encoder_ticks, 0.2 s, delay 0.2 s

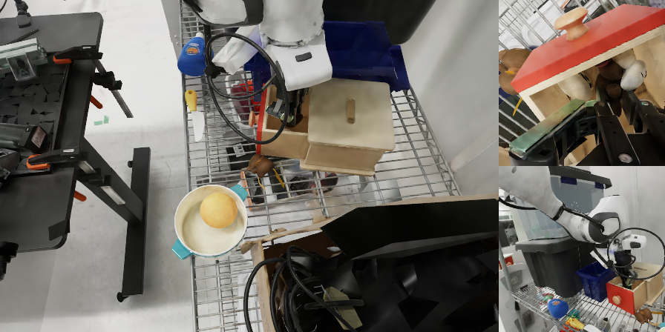R joints 13 60 -23 -75 28 137 17, 769 -61 73, 14 -2 -99, 57 82 7, 20. Camera 658 -428 584, 3 45 -89, 100 -6 0
2194,2727,1782,1192,2370,3612,2242,20

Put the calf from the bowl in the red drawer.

2195,2726,1781,1194,2362,3605,2247,35
